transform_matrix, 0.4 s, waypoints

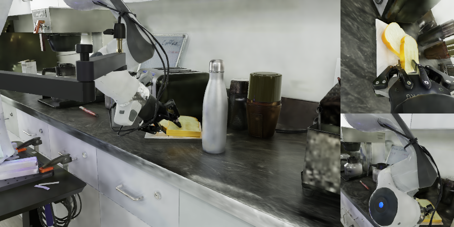R 436 -411 39, 76 -6 -64, 47 -63 62, 43. Camera -230 -1085 332, 67 69 -25, 72 -70 0
matrix: 0.444 0.469 0.763 0.436 0.773 -0.632 -0.061 -0.411 0.454 0.617 -0.643 0.039; gripper: 0.043

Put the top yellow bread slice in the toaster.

matrix: 0.450 0.464 0.763 0.440 0.760 -0.648 -0.054 -0.414 0.469 0.604 -0.644 0.096; gripper: 0.000
